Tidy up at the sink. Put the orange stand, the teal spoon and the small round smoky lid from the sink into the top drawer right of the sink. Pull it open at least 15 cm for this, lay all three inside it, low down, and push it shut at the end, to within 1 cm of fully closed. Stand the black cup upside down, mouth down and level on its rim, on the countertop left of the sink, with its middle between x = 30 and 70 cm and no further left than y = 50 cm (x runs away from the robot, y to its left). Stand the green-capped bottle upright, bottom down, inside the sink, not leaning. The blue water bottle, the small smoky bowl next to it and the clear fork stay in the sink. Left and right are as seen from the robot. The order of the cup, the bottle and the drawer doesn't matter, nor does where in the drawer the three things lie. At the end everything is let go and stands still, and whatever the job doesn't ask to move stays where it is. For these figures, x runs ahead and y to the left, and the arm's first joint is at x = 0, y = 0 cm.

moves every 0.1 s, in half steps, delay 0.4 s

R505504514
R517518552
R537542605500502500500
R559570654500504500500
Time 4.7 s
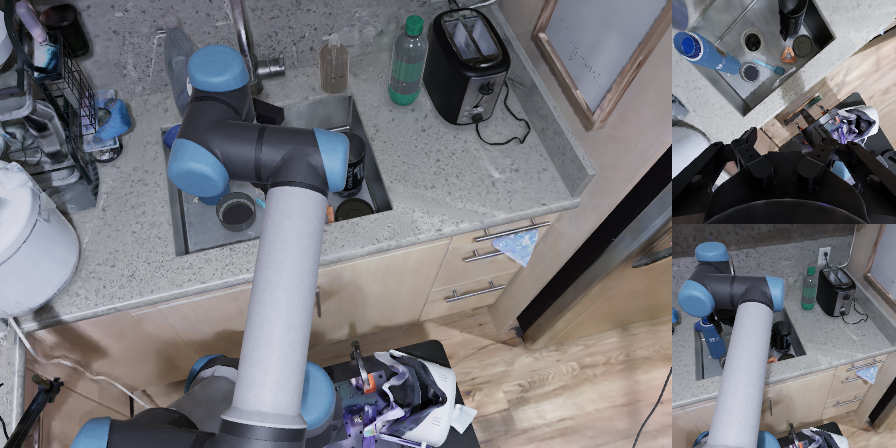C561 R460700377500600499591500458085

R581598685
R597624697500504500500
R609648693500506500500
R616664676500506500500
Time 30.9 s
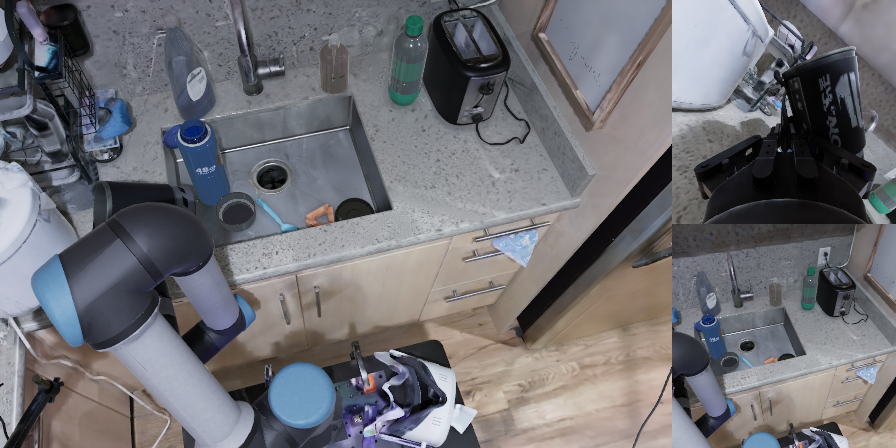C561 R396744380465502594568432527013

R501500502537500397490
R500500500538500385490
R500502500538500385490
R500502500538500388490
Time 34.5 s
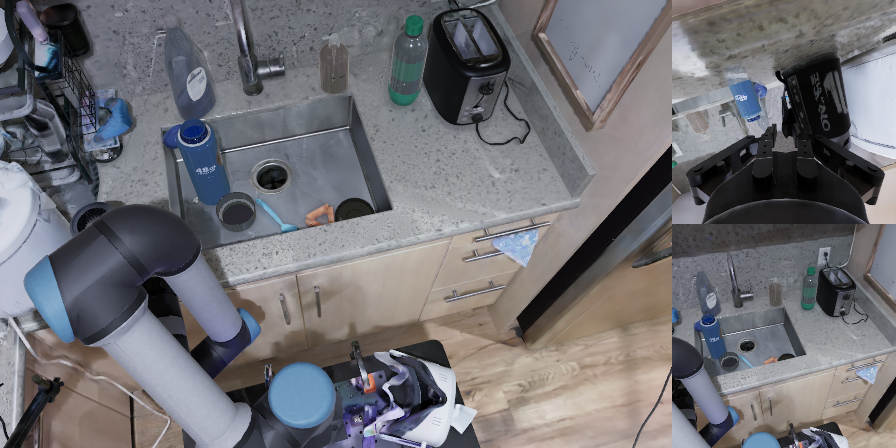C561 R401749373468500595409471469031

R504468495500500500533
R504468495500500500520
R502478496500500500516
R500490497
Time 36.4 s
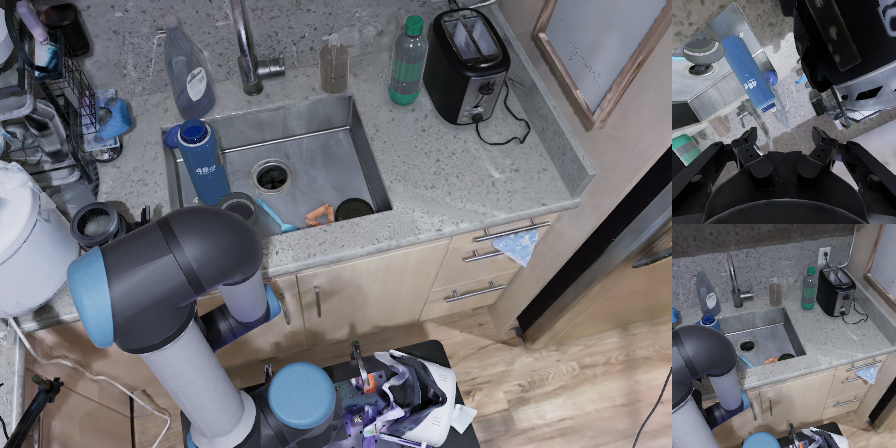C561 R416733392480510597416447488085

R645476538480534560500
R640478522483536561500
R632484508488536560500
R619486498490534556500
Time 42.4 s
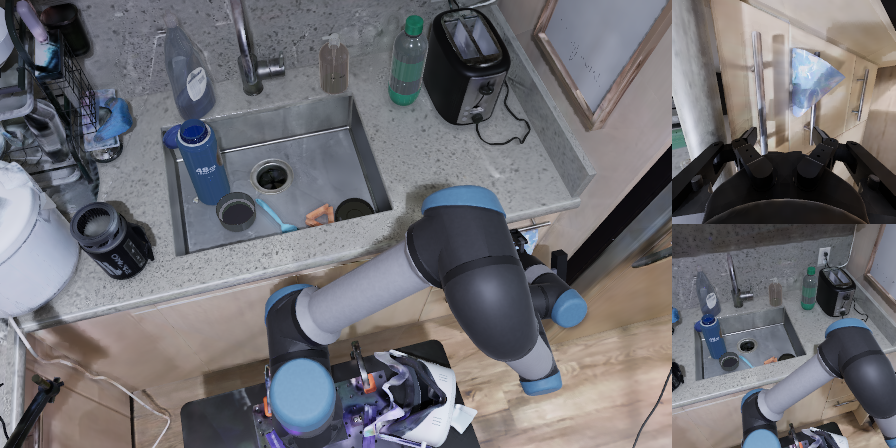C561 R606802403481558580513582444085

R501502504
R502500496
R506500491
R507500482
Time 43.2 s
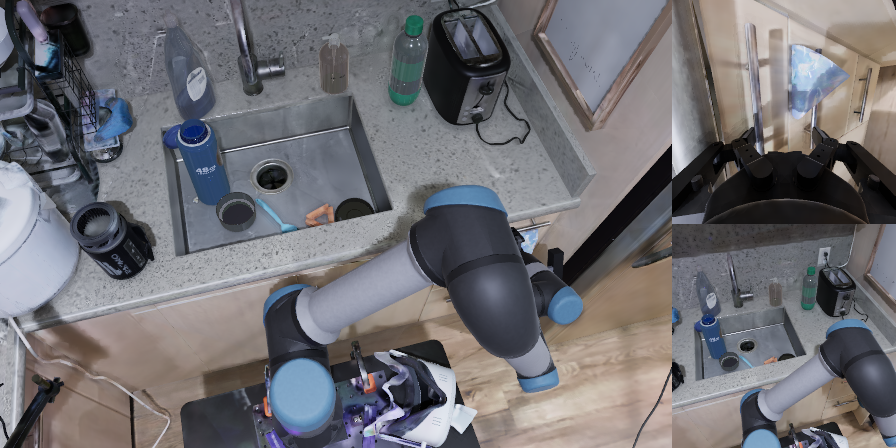C561 R605805405481558580513582444085

R509498466
R509498466
R509498466
R509498466
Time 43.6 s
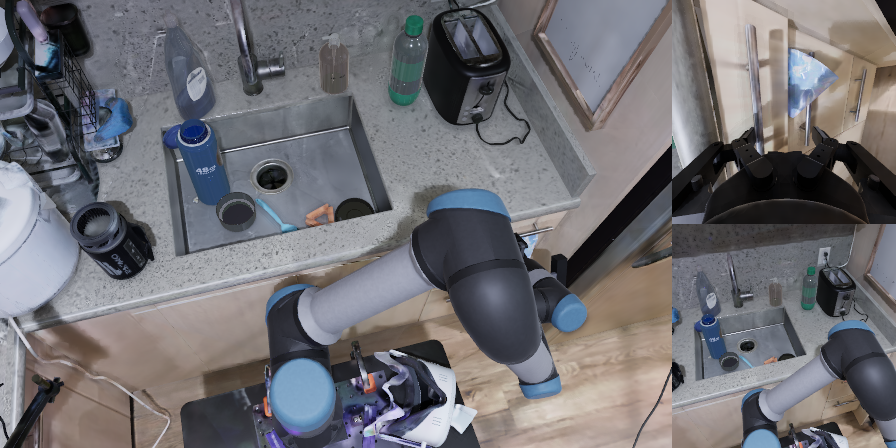C561 R607805400481557580513582444085

R509498466
R509498466
R509500466
R509500466
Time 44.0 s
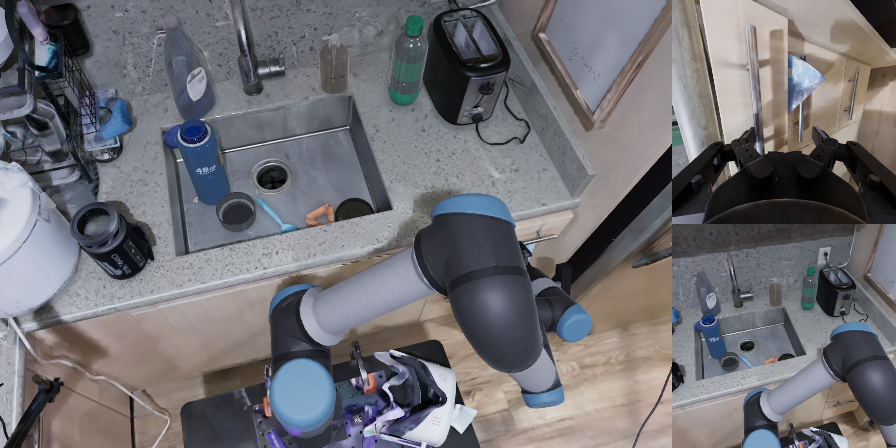C561 R608805395481557580513582444085

R509498466
R511498464
R511498464
R511500464
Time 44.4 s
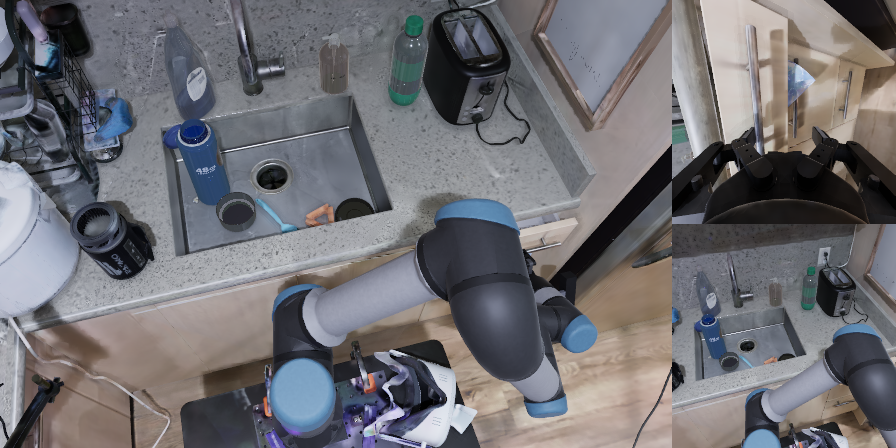C561 R609805390481557580513582444085

R511500464
R511500464
R511500464
R511500464
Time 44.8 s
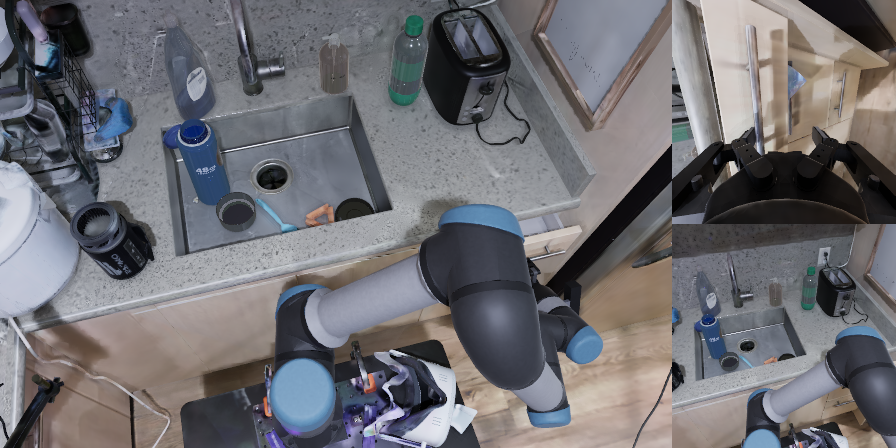C561 R611805383481557580513582445085

R511500464
R511500464
R511500464
R511500464
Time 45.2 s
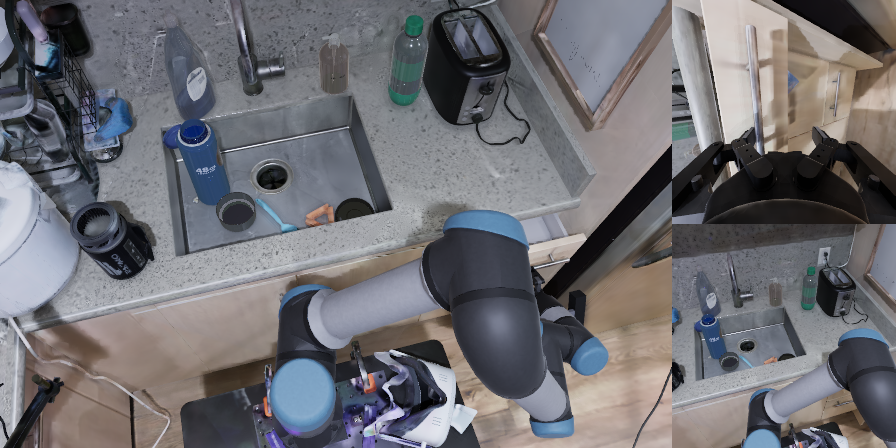C561 R612805378481557580513582445085

R511500464
R511500464
R511498464
R511500464
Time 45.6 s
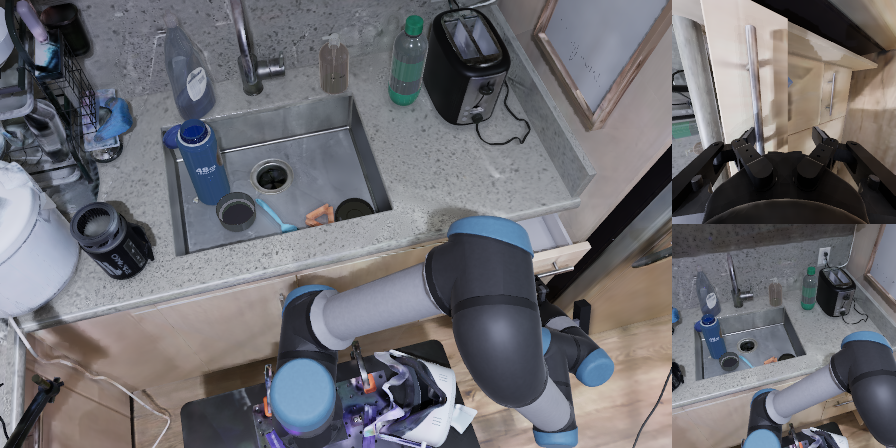C561 R613805372481557580513582445085

R511500464
R511500464
R511500464
R512500463
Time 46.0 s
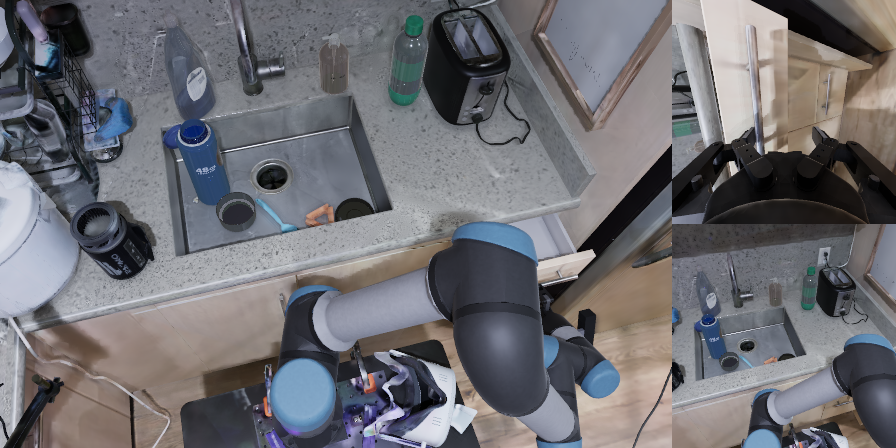C561 R615805367481557580513582445085

R512500463
R511500462
R509500466
R509500466
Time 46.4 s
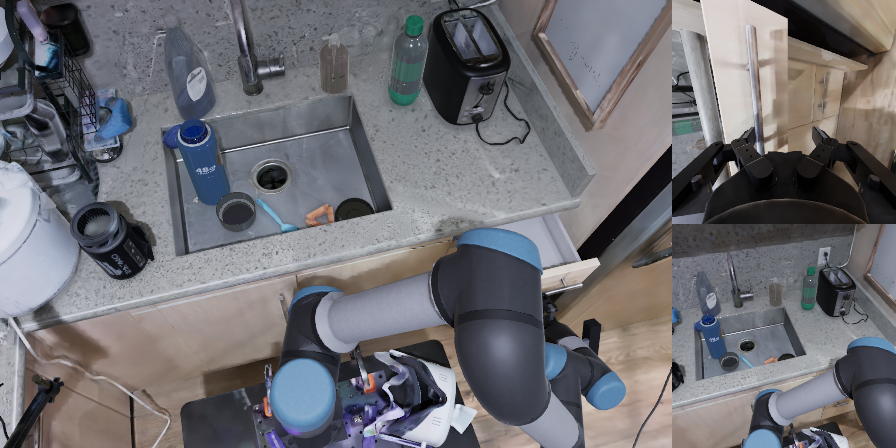C561 R616805361481557580513582445085

R509500466
R511500464
R511500464
R511502464
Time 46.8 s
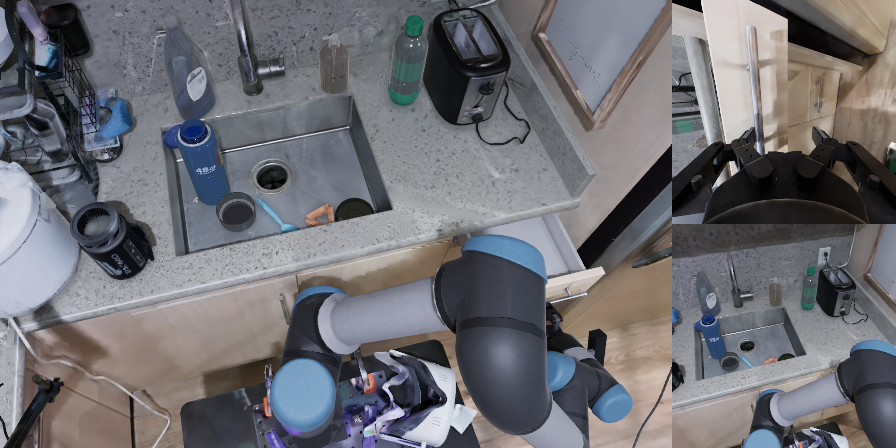C561 R617804356481557580513582445085

R511502464
R509502466
R509502466
R509502466
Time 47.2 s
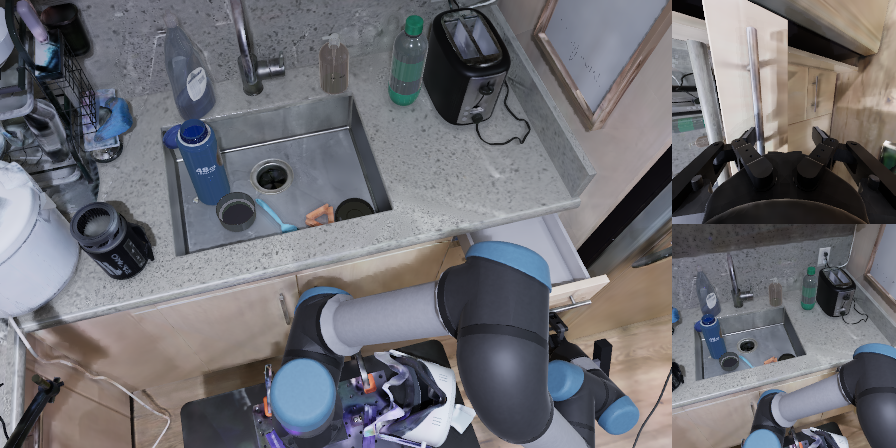C561 R619804350481557580513582444085

R511502464
R511502464
R509502466
R506502478
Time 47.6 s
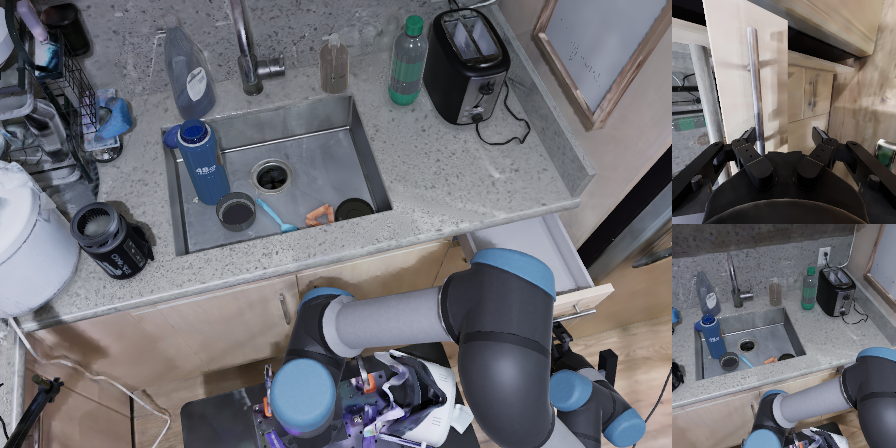C561 R620804345481557580514582444085

R505492486
R502482493
R502472493
R502468496
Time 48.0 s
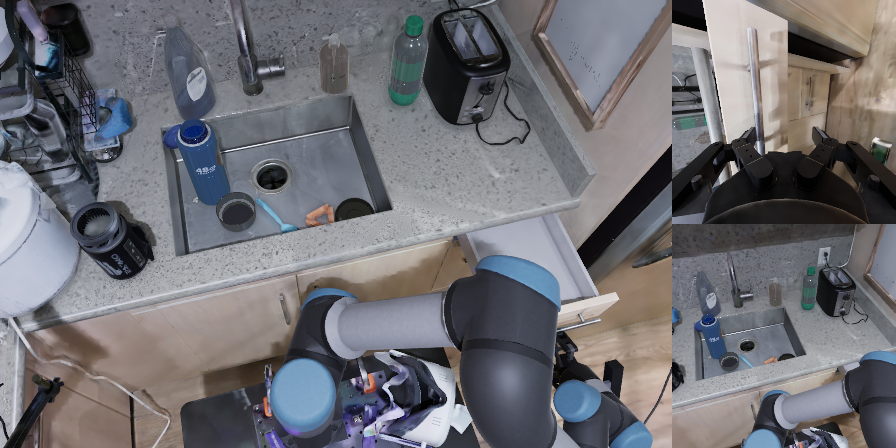C561 R622804339481557580514582444085

R502464496
R502466496
R503466498
R503466498
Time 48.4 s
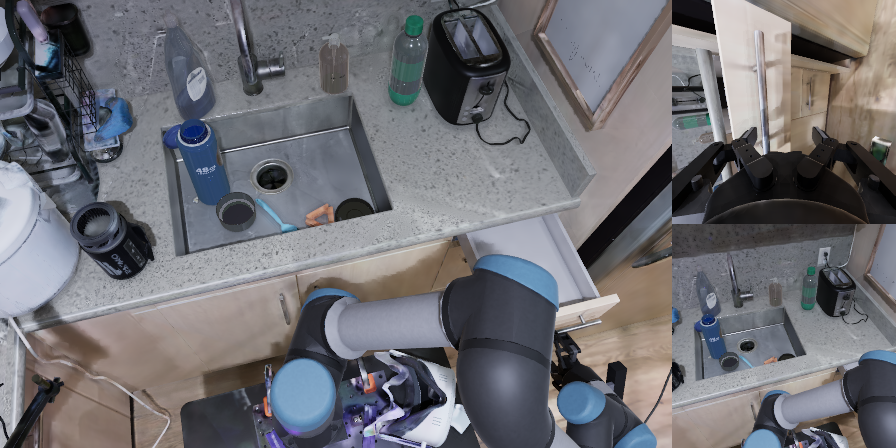C561 R622801338481557580513582444085

R505474496
R503486498
R503496498
R503496498
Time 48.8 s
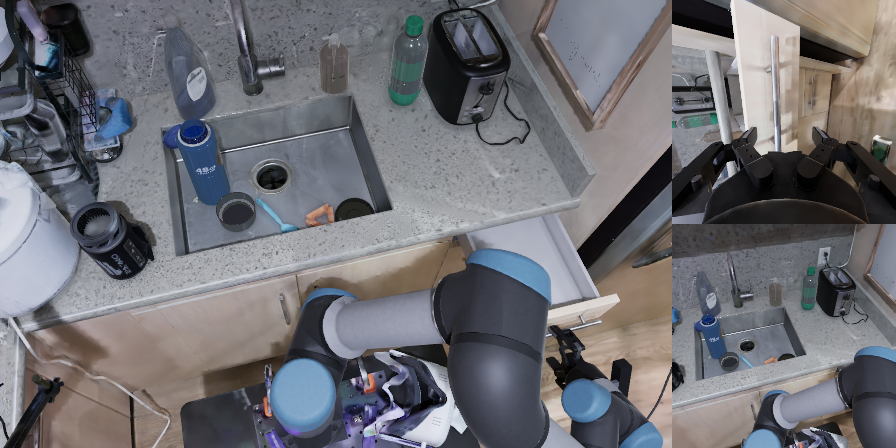C561 R622796338481557580513582444085

R503496498
R503496498
R500498497
hold
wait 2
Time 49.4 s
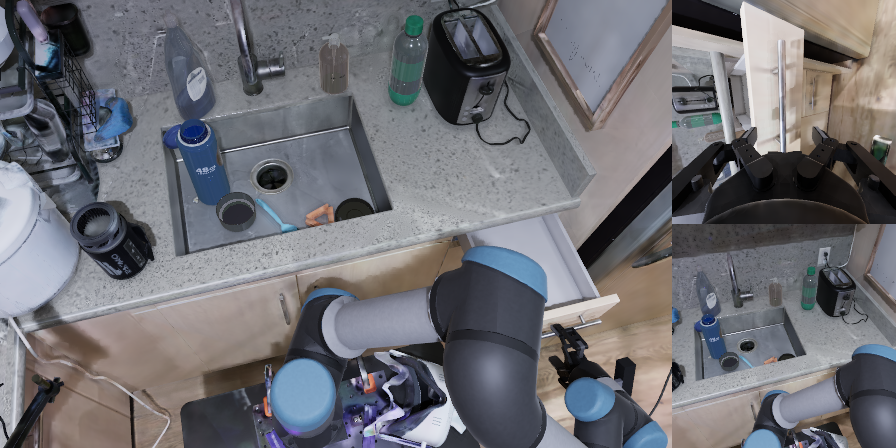C561 R622793338481557580513582444085

hold
R499488508497496500500
R493454530491488494500
R480404563483476488500
R463356593474466479500
R441316618468458471500
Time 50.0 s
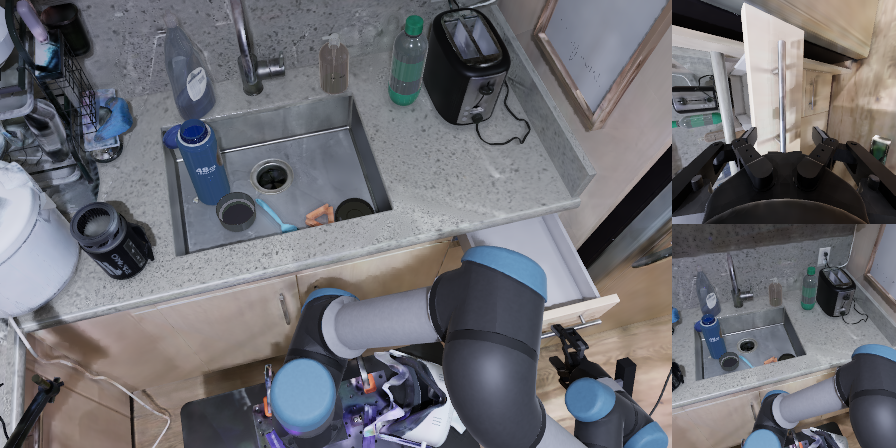C561 R622793337481558580514582444085

R414290631465454464500
R384272631464452459500
R357272619467456457500
R340280600472460456500
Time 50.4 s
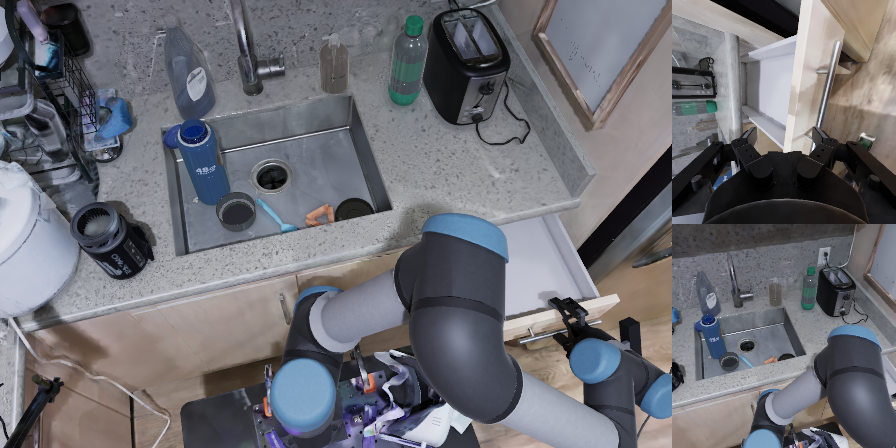C561 R619779346475566571526575440085

R334302576477466457500
R346332552481472462500
R375374530487480470500
R421424515493486480500
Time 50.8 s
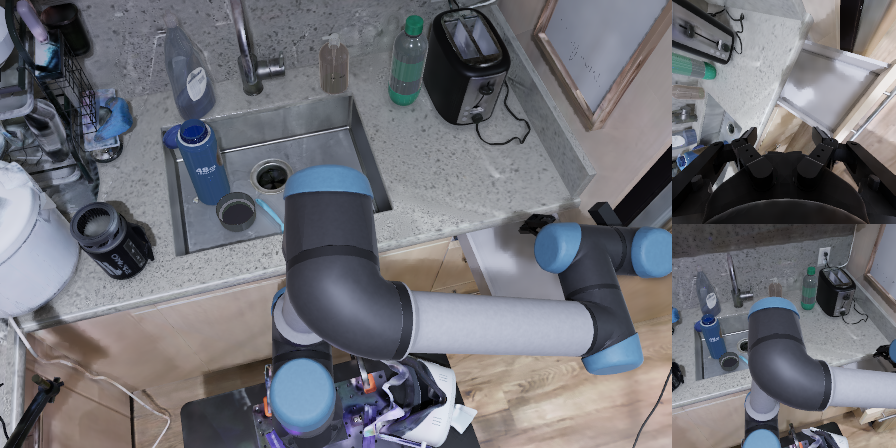C561 R596734372478587544564547439085

R465468507497494492500
R492494503
hold
hold
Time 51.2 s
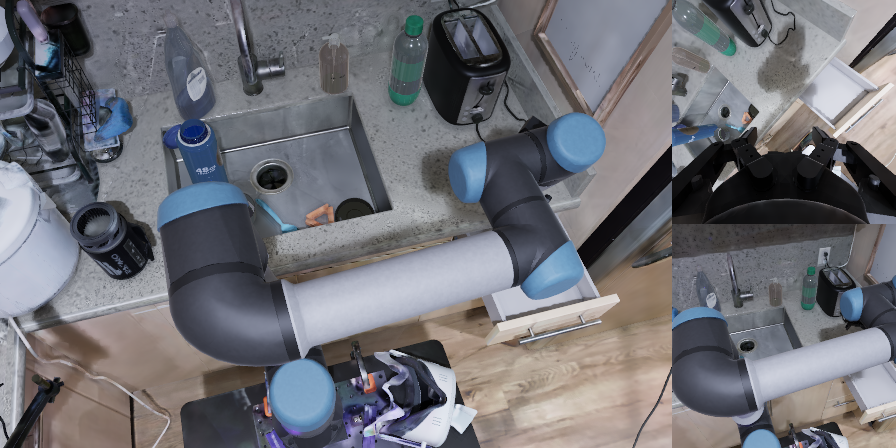C561 R570705381493595531581524447085

hold
R499508508500496500500
R492526529499490498500
R481556557496478498500
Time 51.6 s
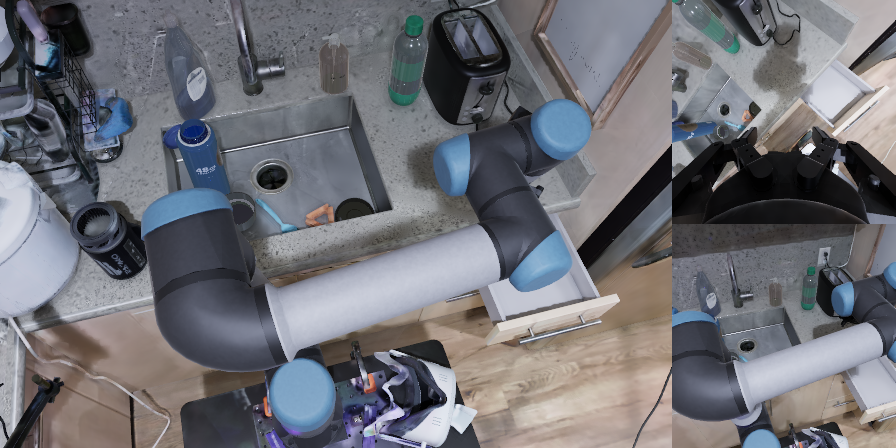C561 R567703381494595530583522448085

R464590588492466496500
R444620611489456496500
R414644628488448494500
R385664636488442494500
R351678634488436491500
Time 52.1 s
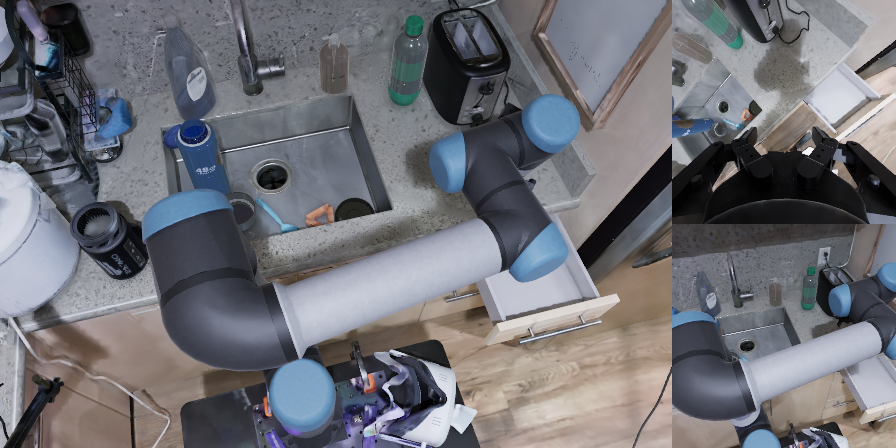C561 R565709388493596529587520455085

R321686621487432490500
R295688601489430488500
R279686573489430488500
R274678544490434487500
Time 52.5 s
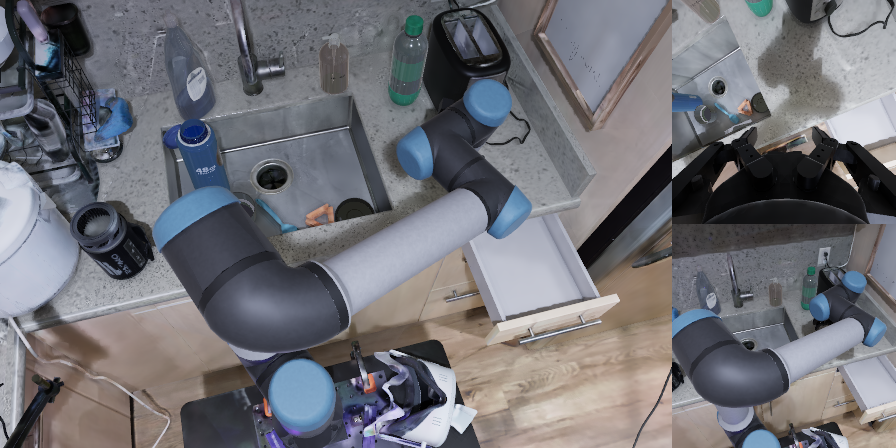C561 R548734411489598518598514486085

R278666513492438486500
R295646488493442488500
R321624470494448489500
R355602462496458491500
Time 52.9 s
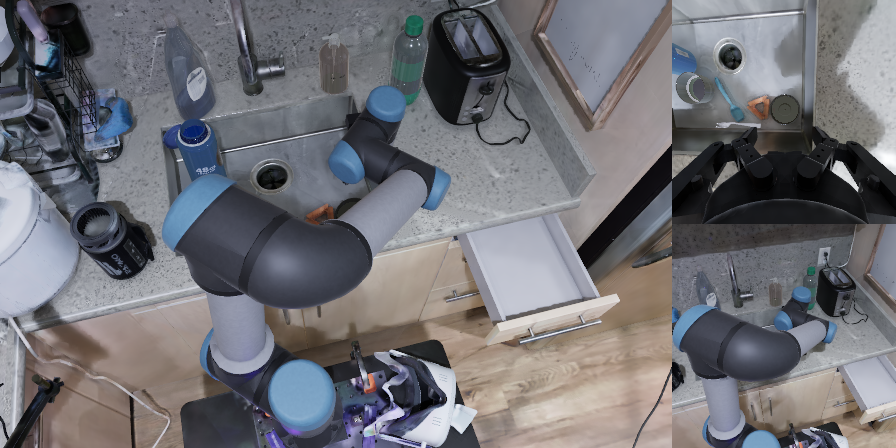C561 R511768429491599507596507528085

R394576463497468492500
R434548472498480497500
R472522486499490498500
R492508493
